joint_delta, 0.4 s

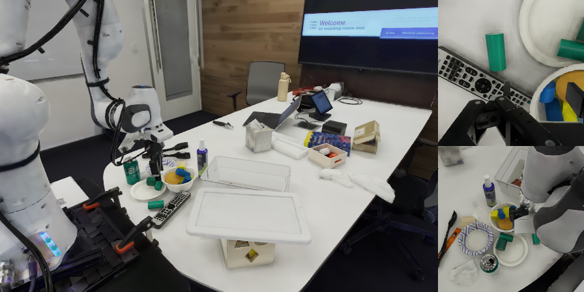R joints 28 29 -6 -146 11 176 54, 411 148 123, 4 -1 -100, 67 75 2, 65. Camera 0 -570 635, 65 62 -44, 69 -73 -1

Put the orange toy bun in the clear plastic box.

R508559488625508419517499
